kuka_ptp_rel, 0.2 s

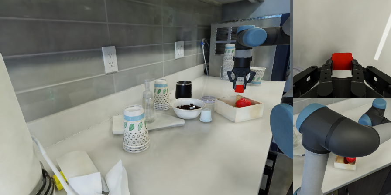R joints -232 -69 101 -121 -90 13, 465 -377 69, 0 1 -100, -91 -42 0, 31. Camera 83 535 328, 76 -57 -31, -62 -78 -7

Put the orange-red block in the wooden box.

PTP_REL {A1 -0.09, A2 -0.70, A3 -0.88, A4 1.60, A5 0.07, A6 8.16}
GRIP(0.1)
